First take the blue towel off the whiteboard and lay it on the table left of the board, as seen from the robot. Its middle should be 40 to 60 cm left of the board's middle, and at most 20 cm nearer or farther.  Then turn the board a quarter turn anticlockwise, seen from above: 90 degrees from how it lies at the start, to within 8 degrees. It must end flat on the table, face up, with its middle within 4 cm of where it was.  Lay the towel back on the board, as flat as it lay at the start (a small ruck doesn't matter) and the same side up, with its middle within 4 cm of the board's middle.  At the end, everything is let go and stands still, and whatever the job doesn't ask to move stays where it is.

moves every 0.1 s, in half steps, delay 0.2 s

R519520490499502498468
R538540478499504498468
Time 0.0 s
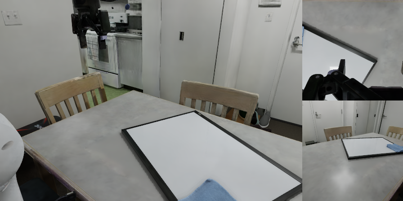C524 R457530406505600491421509560089e421456296

R557558469497506495471
R573568464498506493481
R575570463498506493490
R575568463498504493500
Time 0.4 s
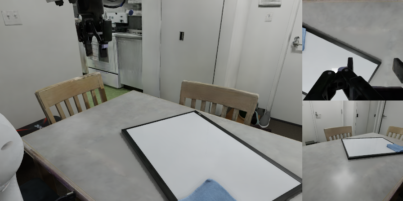C524 R461535403505599489422510562062e421456296

R573566462498502493500
R573566462498502493500
R573566464498502493500
R573566464498502493500
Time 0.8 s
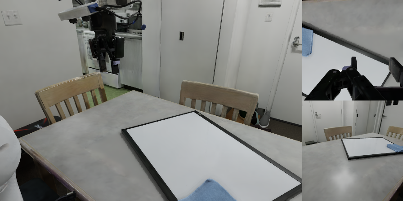C524 R471545398507599487425514565056e422456297

R573566464498502493500
R573566464498502493500
R573568462498502493500
R573568462498502493500
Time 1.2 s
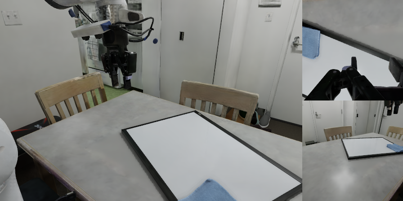C524 R480555392509598485428517567056e423456299

R573568464498502493500
R573566464498504493500
R573566464498504493500
R573566464497504495500
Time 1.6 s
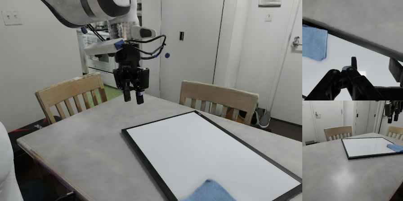C524 R490565387512598483430520568056e426455302

R573568464497504495500
R572568466498506493500
R572568466498506493500
R570570466498506493500
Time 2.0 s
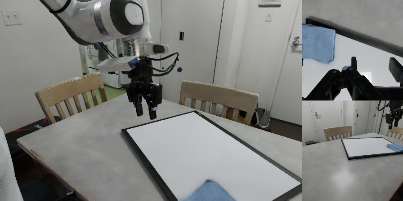C524 R500575381513597481432523570056e431455307

R570570467498508493500
R570570467498508493500
R570570467498508493500
R572570468498508493500
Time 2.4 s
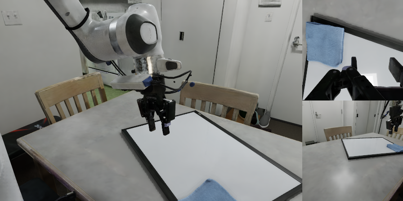C524 R510585376515596479434526570056e438455312

R572570468498510493500
R573568470498510493500
R577568471498510491500
R574564475498508491500
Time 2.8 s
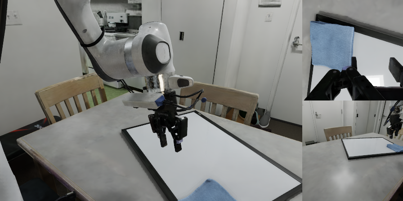C524 R518595370517596476437529572056e446457317

R560550484499506494500
R552542488499506496500
R547534493499506496500
R545530492499506494500
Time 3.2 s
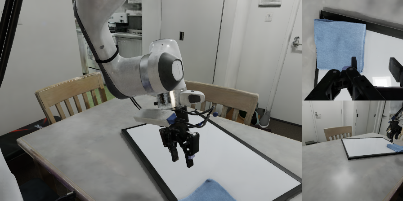C524 R526604365518595474440531573056e455460322

R541526493501504494500
R537524492501504494500
R532520493
R530516495
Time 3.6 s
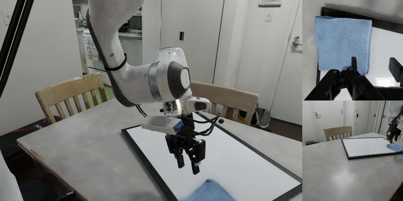C524 R531609364519594473441533574056e460462324

R528514496
R528514496501504496500
R528512496
R523510497
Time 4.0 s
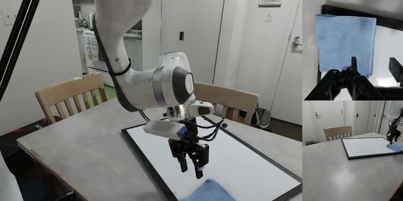C524 R533611362519594473442533574056e463463326

R521506499
R516502500
R516500502
R514500501
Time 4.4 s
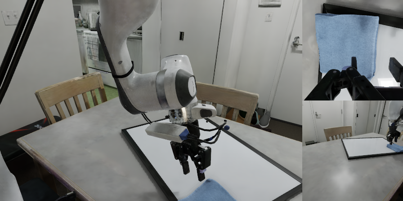C524 R534613362519594472442533574056e464464326

R514500501
R513500499
R508500500
R504500499
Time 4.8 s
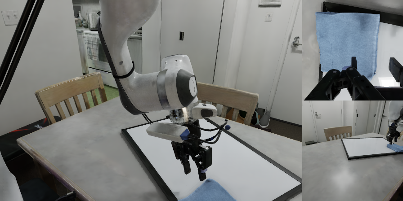C524 R535613362520594473443534575056e465464326

hold
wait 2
R500520498
R501534496
R503546495
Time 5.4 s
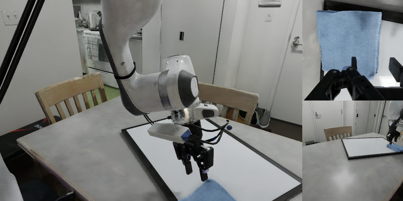C524 R537613362520594473444534575056e465465326

R504546493
R505540495
R504532499
R504524501
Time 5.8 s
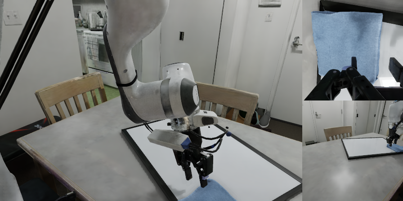C524 R537618361520594473443534575056e469467328

R503520503
R501520502
R501520502
R501516502
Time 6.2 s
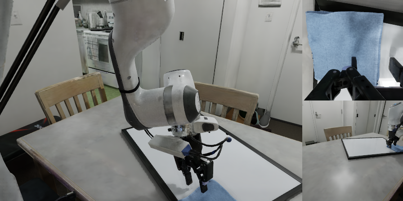C524 R537622360520594473443533575056e472469330

R501510502
R501504504
R501500504
R499498504
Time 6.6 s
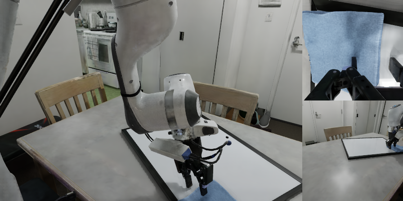C524 R537625360520594473443533575056e473470331

hold
hold
hold
hold
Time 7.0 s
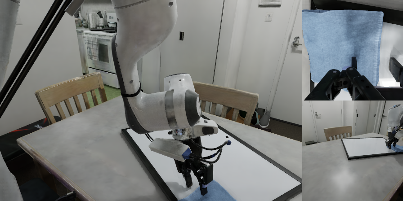C524 R537625361520594473443533575056e473471331

R500498498498500500460
R500498498498500500460
R500498498498500500460
R499498498498500500460
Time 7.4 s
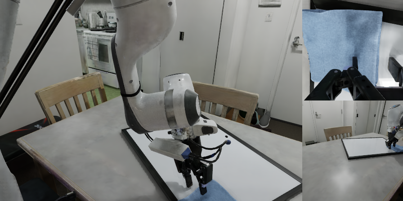C524 R537625361520594473443534575049e473471332

R499498498498500500466
R499498498498502500475
R499498498498502500485
R500496498498500500492
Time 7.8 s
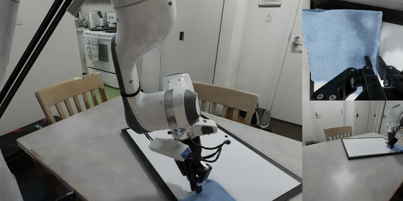C524 R537625361520594473443534575012e473471332

R500496498500500500492
R500496498500500500492
hold
hold
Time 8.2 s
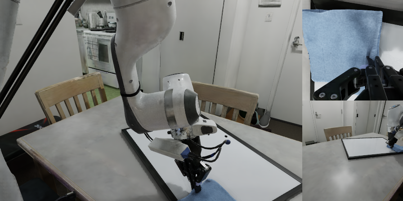C524 R537625361520594473444534575009e472470332

hold
R489458512500494502492
R477418525501488502492
R466382539503482503492
R452360544503478505492
R443352540503476505492
R438354534502476507492
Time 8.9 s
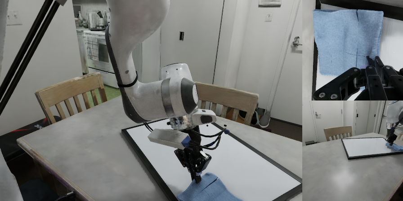C524 R537616365522594473441534573009e467467329

R437358532502476507492
R439362531502476507492
R452404519502480507492
R466446506502486507492
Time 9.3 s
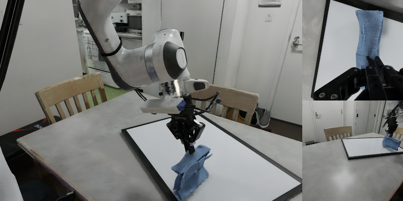C524 R531595373524594476434534567009e453459321

R476482496502492507492
R483504494502494507492
R486508497502494507492
R488506497502496507492
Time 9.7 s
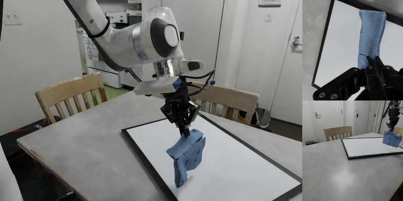C524 R528584375525594478430533564009e445456316

R494504501
hold
hold
hold
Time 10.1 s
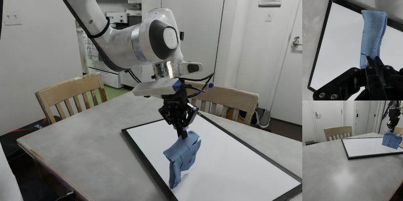C524 R526585374522595478429531563009e444456316

R482500524502496499492
R462502548502492499492
R443506566502490500492
R434508577502488500492
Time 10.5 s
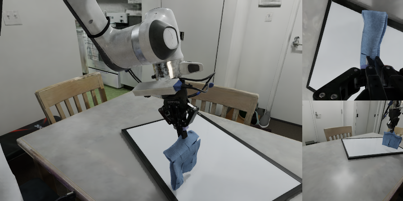C524 R525585375522595479428530562009e444456316

R431508580502490500492
R434510579502492500492
R435512581500494500492
R437514581500494500492
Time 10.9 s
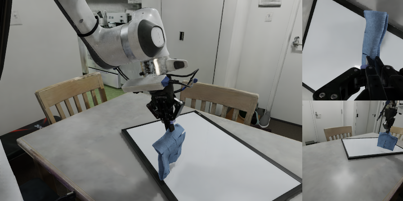C524 R516586385523596482422529556009e443456317

R438516586500496500492
R440516588500496502492
R439518590500496502492
R439518590500496502492
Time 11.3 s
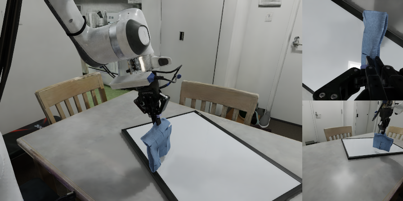C524 R506586395524596485418528550009e442457319

R440518588498496501492
R438518588498496501492
R438518588498496501492
R438520588496496501492
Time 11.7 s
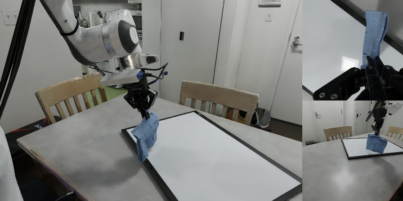C524 R496587407524596488415527546009e443458323

R438520586496496501492
R438522586496496501492
R435524581496498501492
R432528576496498499492
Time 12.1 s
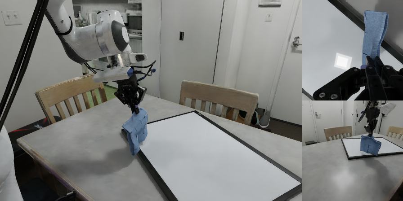C524 R488588417524597491412525541009e444459327

R431530572
R428534567495502497492
R425538562495504497492
R426538558495504495492
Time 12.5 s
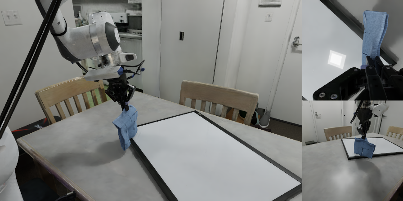C524 R475590428522597492410523537009e445461334

R425542554495506495492
R424542551495506495492
R424544550495506495492
R424546550495506495492
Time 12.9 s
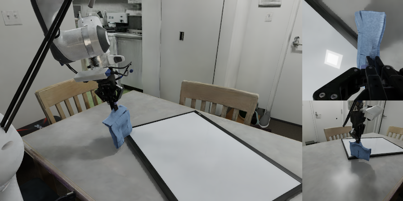C524 R463594435521597492409523536009e446464340

R422546549496508493492
R425548548496508493492
R425552548496508493492
R427558548496506493492
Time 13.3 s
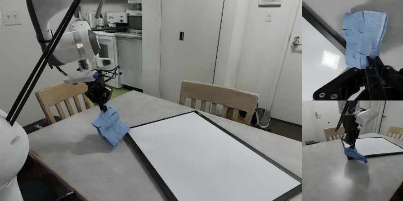C524 R450598440521597492409522536009e445468346

R429560547496506493492
R431568545496506493492
R433574546496508493492
R443572542496508493492
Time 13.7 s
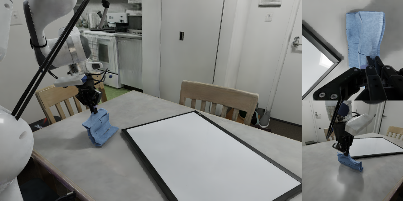C524 R438604445521597492409522535009e444472353

R445578540498508491492
R449580539498508491492
R456578537498506489492
R472564530498506489492
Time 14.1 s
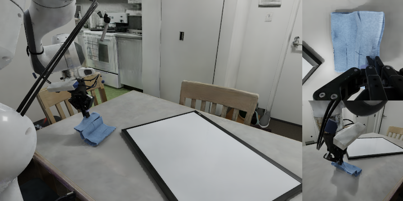C524 R428612450520598491409521536009e442479361

R479558528498506489492
R484554525498506489492
R486550523498506489492
R489548520498506489492
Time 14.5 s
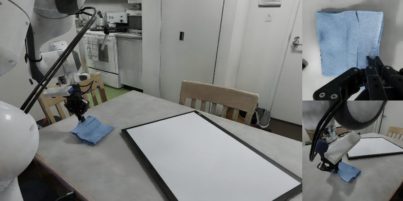C524 R421618453519598491409521536009e441484366

R492546517498506489492
R494542515499506487492
R497540514499506487492
R497538512499506487492
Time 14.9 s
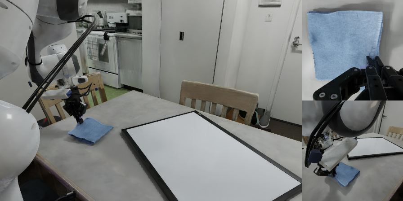C524 R418622454519598491409521536009e440488369

R497538512499506487492
R500536510499506487492
R502532509499506487492
R506528508499506487492
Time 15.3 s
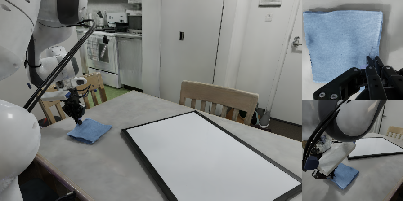C524 R416624455519598491409521536009e439490371

R509524506499506487492
R509524504499506487492
R505522503498504489492
R501516502499504494492
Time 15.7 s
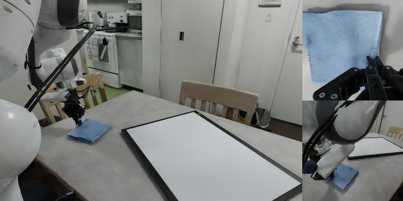C524 R416625456520597491410522537009e438491372

R501508502
hold
R504496499
R502496499
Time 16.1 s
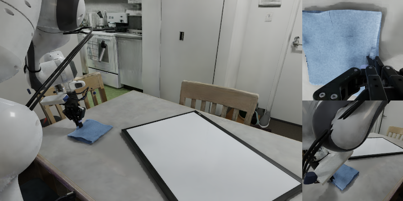C524 R416628456524597490411526538009e436493373

R501496496
R501496496
R501496496
R501496496
R501496496
R501496496
R501496496
R501488496500498502530
R501478496500498502530
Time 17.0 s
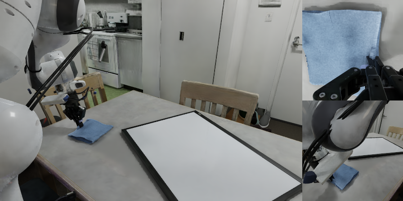C524 R417628457524597490412526539009e436494373

R504452491502514500529
R506426485504530501519
R515420473506544501510
R524420461507552504500
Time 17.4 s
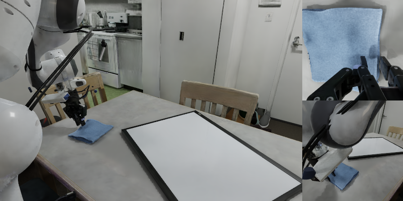C524 R418625458524597490413526541032e437492372

R538442445507554504500
R551464432507556504500
R562484424508556502500
R567498426510556502500
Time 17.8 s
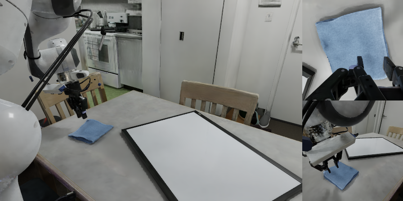C524 R422615455522597489425524562038e438484367

R547502443509540504500
R546502445511540505500
R547500443511544505500
R533498457509536504500
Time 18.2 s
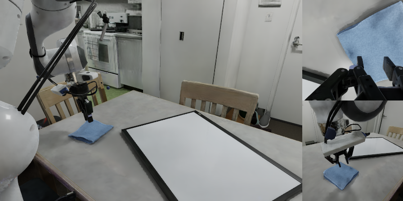C524 R433614446519597486443522579038e441478361

R542498453510540502500
R547498450512544503500
R535498459512536503500
R542498455512538503500
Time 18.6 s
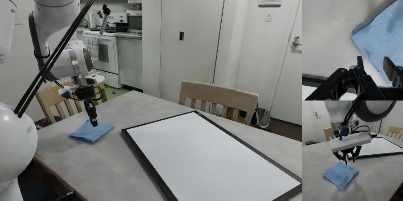C524 R440615439517598486459520589038e443475357

R549498450512544503500
R536496461511534505500
R543496457511538505500
R549496452514544503500
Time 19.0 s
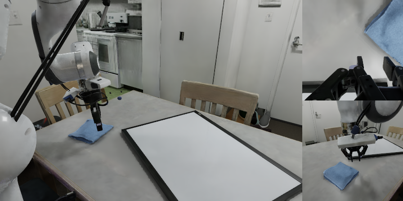C524 R448616432514598487476517596038e444472353

R536496463512536503500
R543496457512538503500
R548496454512544503500
R537496466512534503500
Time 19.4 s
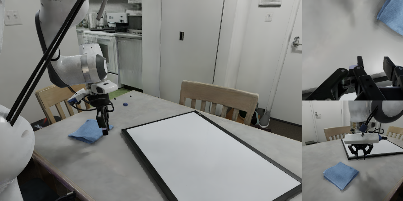C524 R456616426512599488494513599038e446469349

R545496459512538501500
R550498456512544501500
R537496466512536503500
R544496461512538503500
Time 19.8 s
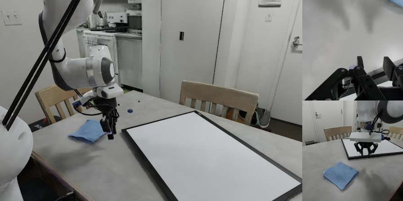C524 R464617419510599489512510599038e447467345

R551496459514544501500
R539496468512534501500
R546496462512538501500
R551496459512544501500
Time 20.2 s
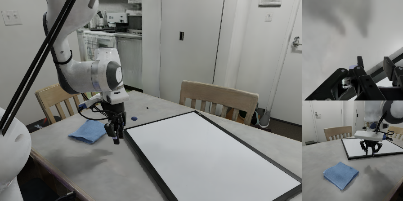C524 R471618412507599491531507595038e449466342

R540496471510536500500
R548496464512538501500
R553496461514544501500
R542496471512536501500
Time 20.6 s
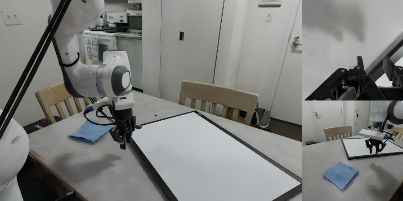C524 R479618406506600493547504588038e450465339

R550496465513538499500
R555496460513544499500
R542494471510534500500
R547494468510536500500
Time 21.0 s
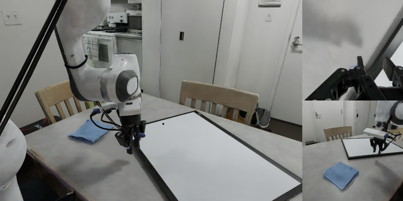C524 R487619400505600495563501578038e452464337

R546494472511534498500
R546494472511536498500
R533494481511526498500
R529494484509522498500
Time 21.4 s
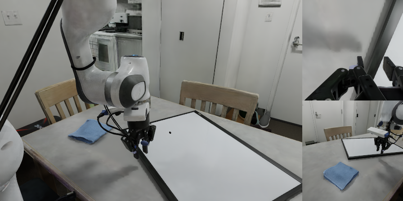C524 R494619394504600497575499566038e454464335

R523494489509520498500
R523494489508520500500
R523494491508518500500
R523494491509516498500
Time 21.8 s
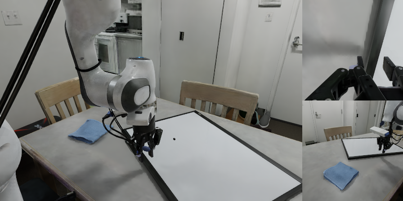C524 R498620390504600499582498558038e455464334

R522494493507514498500
R520494493507514498500
R520494495507514498500
R515494497507512498500
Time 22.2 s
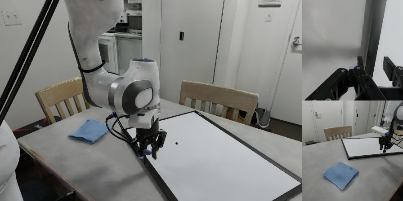C524 R501620388504600500585497552038e456464334

R512492501506510499500
R507492504504506499500
R507492506504504499500
R504492507504504499500
